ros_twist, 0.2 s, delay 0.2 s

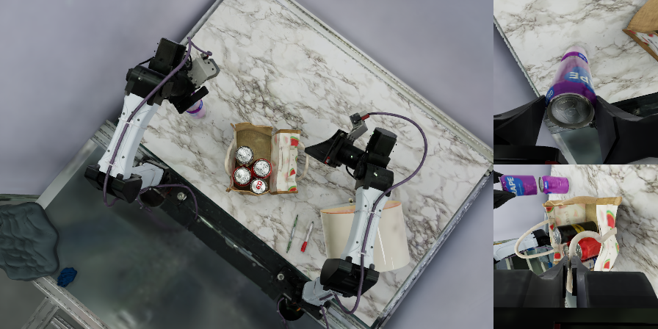R 364 -20 209, -3 86 -50, 29 -47 -83, 8. L 262 363 229, 37 -10 -92, -33 -94 -3, 66. Camera 155 47 1204, 6 5 -100, 62 -78 0

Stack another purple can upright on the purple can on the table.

right_twist: {linear: {x: 0.000, y: 0.000, z: 0.000}, angular: {x: 0.00, y: 0.00, z: 0.00}}
right_gripper: {position: 0.000}
left_twist: {linear: {x: 0.008, y: 0.001, z: -0.019}, angular: {x: 0.01, y: 0.08, z: 0.00}}
left_gripper: {position: 0.050}
